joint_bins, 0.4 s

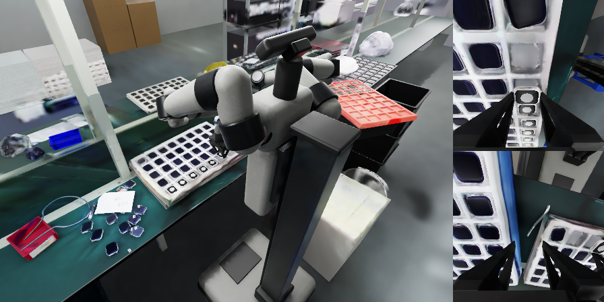R joints -20 79 -28 -124 -68 -69 -43, 317 -275 120, 0 -1 -100, -25 97 -1, 49. L joints -63 2 -92 -88 49 67 -10, 316 -74 73, 0 0 -100, -100 0 0, 43. Camera -308 476 791, 56 -52 -64, -68 -73 0

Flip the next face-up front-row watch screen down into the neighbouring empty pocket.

128 128 128 128 128 128 128 142 132 126 125 134 124 124 127 0
